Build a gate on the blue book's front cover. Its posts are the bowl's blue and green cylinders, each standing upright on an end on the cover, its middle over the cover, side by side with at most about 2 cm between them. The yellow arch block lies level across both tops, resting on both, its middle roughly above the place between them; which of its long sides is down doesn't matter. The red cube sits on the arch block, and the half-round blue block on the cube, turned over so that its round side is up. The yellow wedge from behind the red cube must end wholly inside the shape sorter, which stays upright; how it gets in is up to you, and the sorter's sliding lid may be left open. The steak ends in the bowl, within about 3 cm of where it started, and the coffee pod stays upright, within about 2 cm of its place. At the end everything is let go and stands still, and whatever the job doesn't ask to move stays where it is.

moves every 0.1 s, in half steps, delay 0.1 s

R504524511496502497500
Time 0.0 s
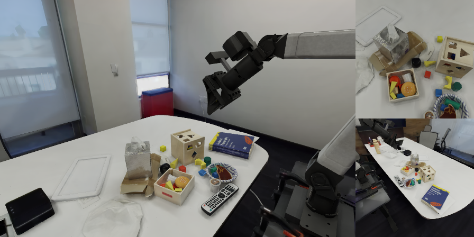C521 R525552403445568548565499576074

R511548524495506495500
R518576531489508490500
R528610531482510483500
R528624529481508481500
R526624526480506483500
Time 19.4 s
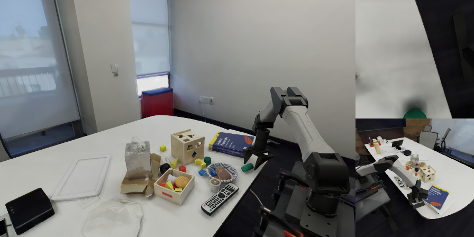C521 R585648456487599492550500413062

R491506493
R493504495
R492502497
R492502497
R492502497
R492502497
R496502497
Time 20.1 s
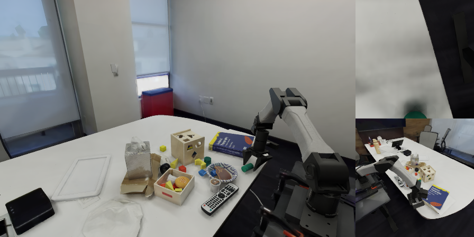C521 R585649455487599492551499414062

hold
hold
hold
hold
R502500498500500500460
R502500498500500500460
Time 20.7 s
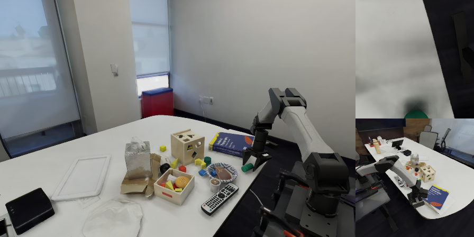C521 R584649455487599491551499414055

R502500498500500500469
R502500500500500498489
R502500500500500498490
R502500500500500500490
R502500500500500500490
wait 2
R502498500
hold
R502456510504500499490
R503412521510500500490
R503378533518500491490
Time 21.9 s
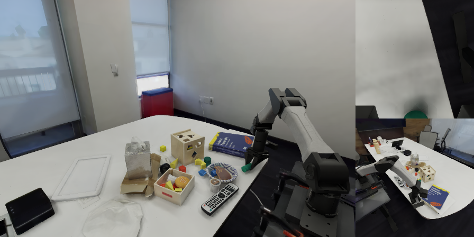C521 R584649454487599490551498414027

R506348552525500484490
R506362566532500473490
R502394567534500465490
R501426559530502460490
R504444555527504458490
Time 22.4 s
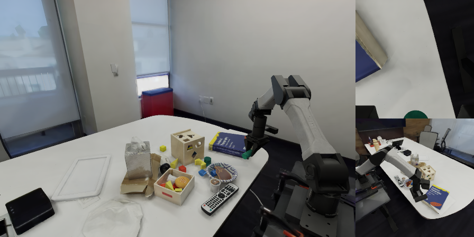C521 R584631460499600501552501415027

R510450552527506456490
R513446559529506456490
R515442563533504454490
R514438567533504454490
R512434571535504455490
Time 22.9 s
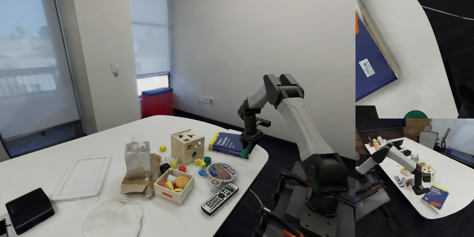C521 R584631466526596511553496415027

R511430573537504455490
R510428582541502456490
R510430578539502455490
R511436574537502455490
R510446570535502455490
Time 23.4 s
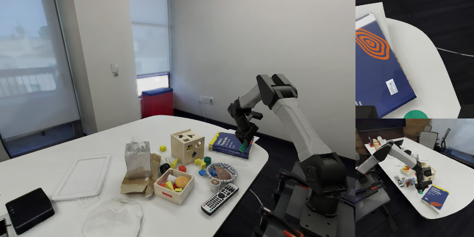C521 R585626476550582528553497415027

R510458564531504454490
R510470556527504454490
R510476554527502454490
R510474552525502453490
R509472550523502453490
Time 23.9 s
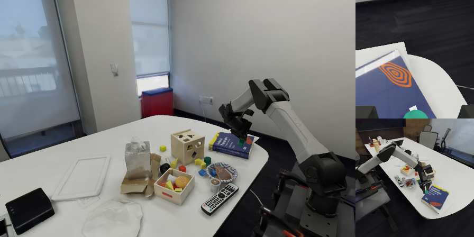C521 R586623488569559543552501415027

R509474548523502453490
R507474546521502453490
R506476541518502450490
R506492529509504455490
R506506513498504461490
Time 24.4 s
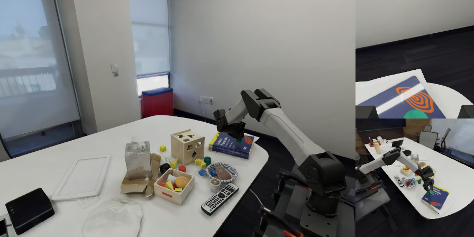C521 R586623499580529552552509415027

R505512505493504469490
R503504505493502477490
R499498504492502485490
R495492505493500491490
R493492509
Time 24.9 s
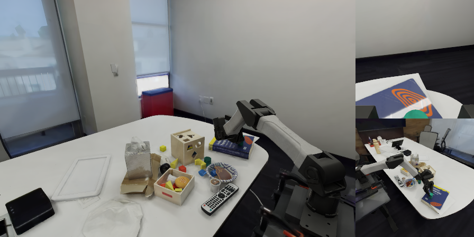C521 R588629499584517551552500414027

R493496509
R490500511
R490502511
R490500511
R491500509
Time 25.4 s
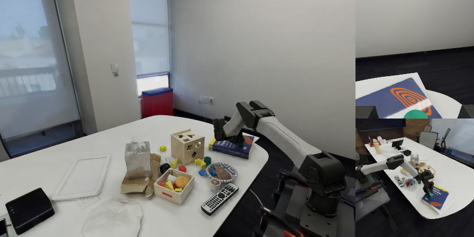C521 R588630499585516550551499414027

R491500509
R489500508
R489500508
R489500508
R491500507
R491500505
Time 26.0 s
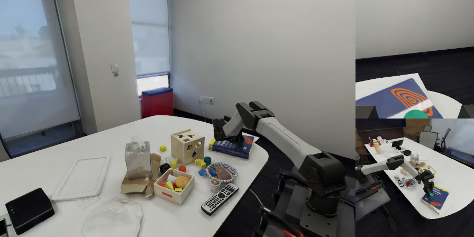C521 R588630500585515550551499414027

R493500503
R493500503
R496500501
hold
hold
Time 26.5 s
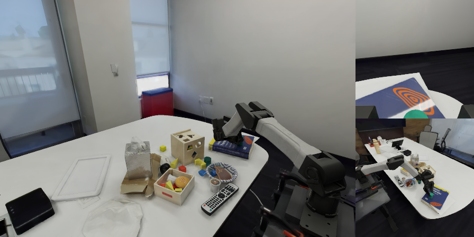C521 R587630500585515551551498414027

hold
R500500502500500500540
R500500502500500500540
R500498502500500500532
R502494502502502500510
R502492502
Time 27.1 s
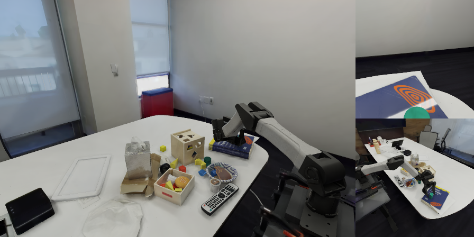C521 R587631500584516551552498415070

R504492501
R481456495508502501500
R457418489512502504500
R447374478514500504500
R443328477521498507500
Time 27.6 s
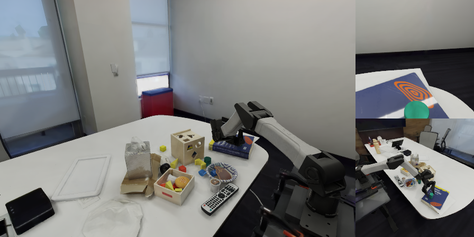C521 R584630498584517552553494416068

R465342493523502508500
R479372481515492508500
R486416457503480509500
R483454437485468504500
R471468437479460503500
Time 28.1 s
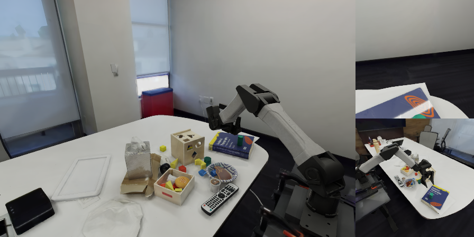C521 R576609493579518559560502420068

R462468442477454503500
R462466442479452505500
R462466442479452505500
R464468442479454505500
R462474442479452505500
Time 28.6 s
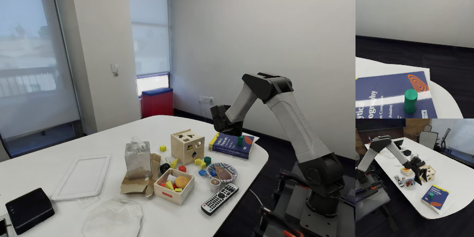C521 R570609479561530574579491439068

R460478441481452505500
R461482439481452505500
R461486437479452505500
R461488437479452507500
R461492435479452507500
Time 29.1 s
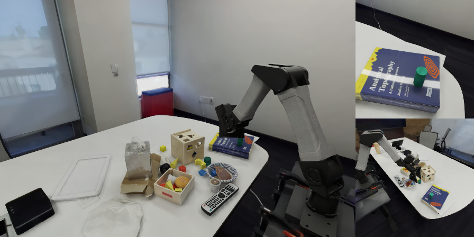C521 R564609467537544582593485465068

R462498431479452507500
R461504427479452505500
R461510427477452505500
R463514426477452505500
R465514426477452507500
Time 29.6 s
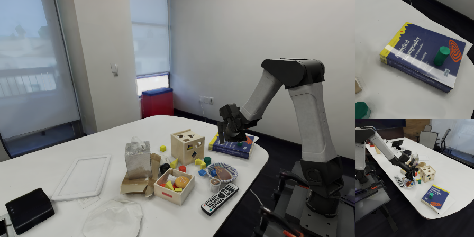C521 R558612454513558580599485495068

R465516424477452507500
R463516424479452507500
R461516423479452507500
R463520424477452507500
R464520428479454507500
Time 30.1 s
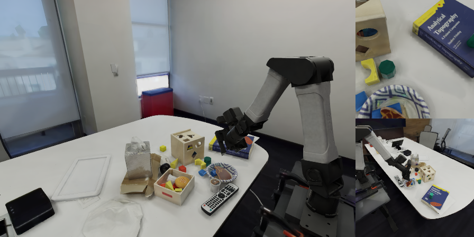C521 R552618440490572569596490524068

R474510447485464506500
R477514466491472507500
R479520481495480505500
R484528483495484503500
R491538478492486501500
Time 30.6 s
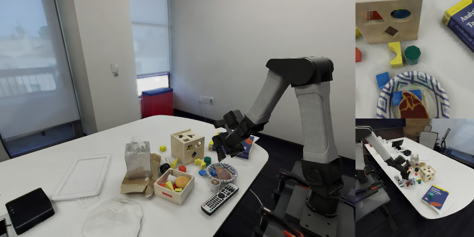C521 R546622435475576560591496542068

R495526483494490501500
R495516491498494502500
R496514497
R498514500
R498516502
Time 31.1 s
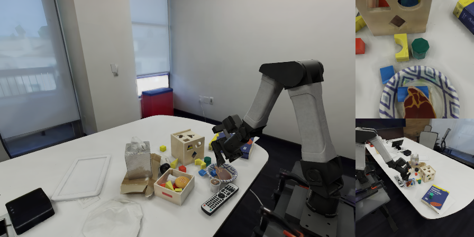C521 R545627433473578556589498546068

R495512505
R495508507
R495500507
R497496506
R497494506
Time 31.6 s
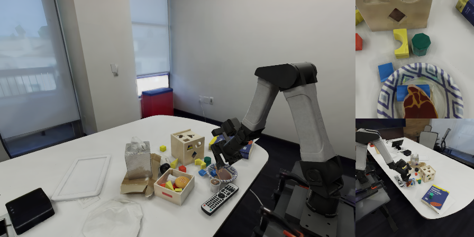C521 R545631433473579555589498546068

R497494504
R497494504
R497494504
R498496502
R498496502
R500496500
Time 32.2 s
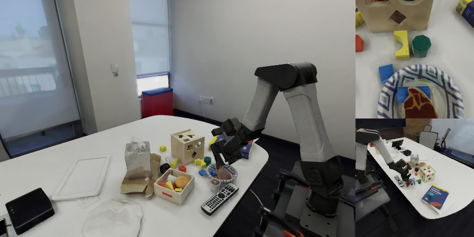C521 R545630434472578556588498547068

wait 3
R497506510
R495516517500498500500
R492524523
R493530521
R495530519
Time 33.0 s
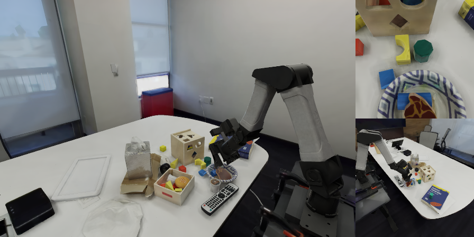C521 R543632436471577556588498548068

R497528518500500500500
R497526518
R498528516
R500530516
R499528518
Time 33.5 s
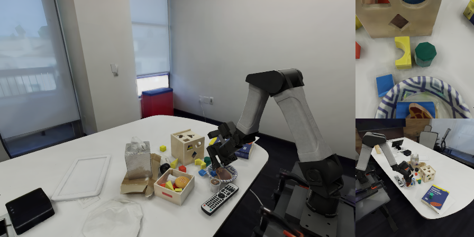C521 R541636440470577556587498549068

R500526516
R500524516
R502522514
R502522512
R502522510
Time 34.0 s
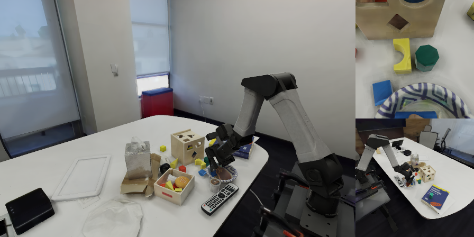C521 R539640442470577556587498549068

R502524510
R505520509
R505514505
R508510503
R508510503
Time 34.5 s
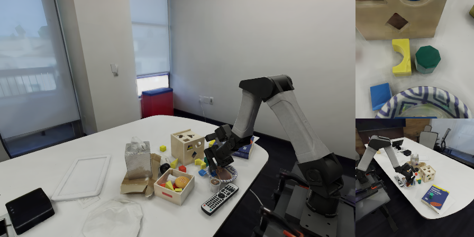C521 R539642444470577556587498549068

R508510503
R508510503
R504508503
R504506501
R502502500
R502502500
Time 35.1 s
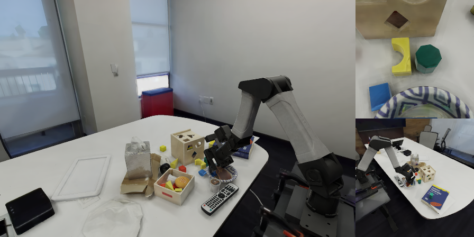C521 R539643444470577556587498549068

hold
R502502500498500498478
R502500500498500498478
R502500500500500500488
R504500499500500500490
R499462518504500501490
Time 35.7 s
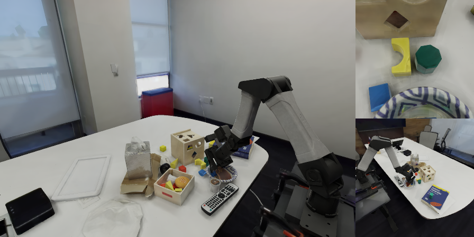C521 R539643444470578556587498549057

R494424538510500503490
R486398554511500506490
R475376573515500508490
R476384577509500505490
R484404566500500500490
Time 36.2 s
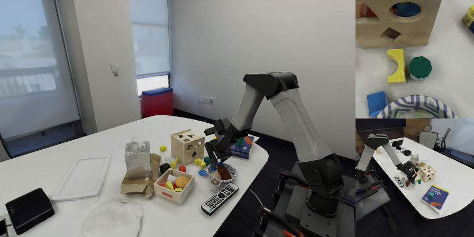C521 R539635449472579554588498548057

R521440550492504497490
R549466540488506496490
R564484532488506496490
R570498529486506496490
R567512522483504495490
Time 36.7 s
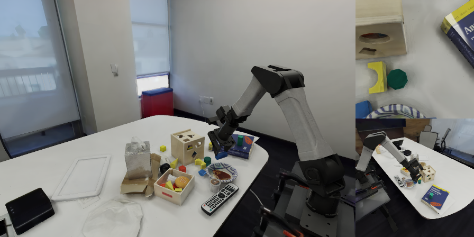C521 R547627457478586547590499544057

R565522514481502495490
R569520514483502493490
R570514519483504493490
R565508524487504494490
R568506529489504494490
